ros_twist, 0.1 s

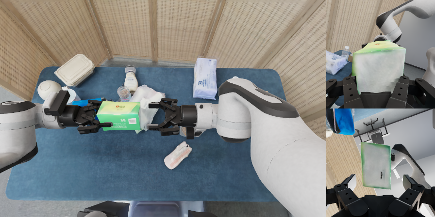R 416 59 309, -10 100 0, -94 -9 33, 85. L 405 196 297, 11 -99 -4, -93 -12 33, 55. Camera 215 -4 869, 38 3 -92, 10 -99 1

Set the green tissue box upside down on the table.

right_twist: {linear: {x: 0.000, y: 0.000, z: 0.000}, angular: {x: 0.00, y: 0.00, z: 0.00}}
right_gripper: {position: 0.085}
left_twist: {linear: {x: 0.000, y: 0.000, z: 0.000}, angular: {x: 0.00, y: 0.00, z: 0.00}}
left_gripper: {position: 0.015}
